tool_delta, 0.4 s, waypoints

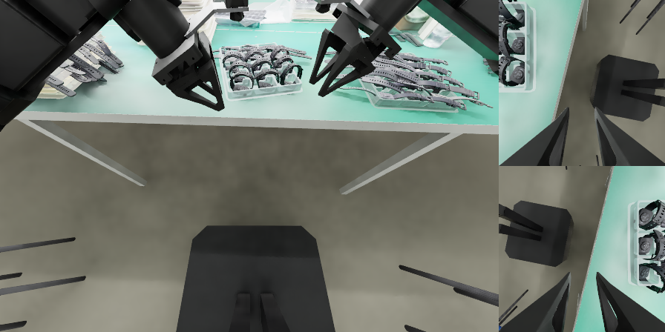R 137 156 271, -41 91 -8, -20 0 98, 39. L -59 158 233, 41 91 8, 20 0 -98, 38. Base. Camera 263, 0 87 49, 100 0 0

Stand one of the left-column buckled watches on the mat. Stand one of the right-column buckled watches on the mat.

R500500500500500500499 L500500500500500500499 B520499500
